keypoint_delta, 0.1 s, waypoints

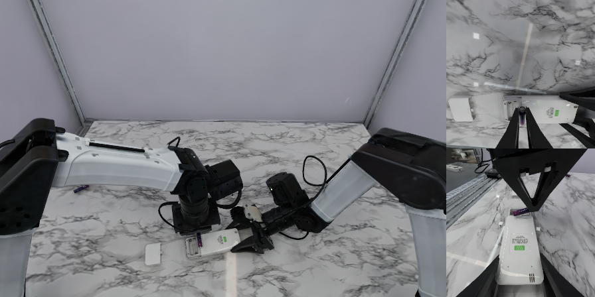R 30 625 374, -88 45 -17, -20 -1 98, 55. L -58 589 380, -1 98 19, 98 -3 22, 9. Camera 638, 1 65 76, 100 -1 0

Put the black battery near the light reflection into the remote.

R500502498492504544509505464 L491498499484501495497499498
